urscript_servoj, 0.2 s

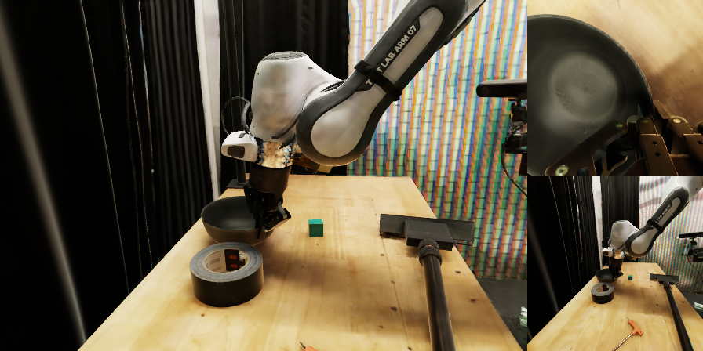R joints 5 12 -9 -128 -12 150 -44, 591 -65 53, 19 -16 -97, -74 63 -25, 4. Camera 425 510 364, 25 -92 -30, -97 -25 -4
servoj([0.0799, 0.2036, -0.1607, -2.2330, -0.2061, 2.6244, -0.7676])
rq_move(242)

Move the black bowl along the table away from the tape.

rq_move(255)
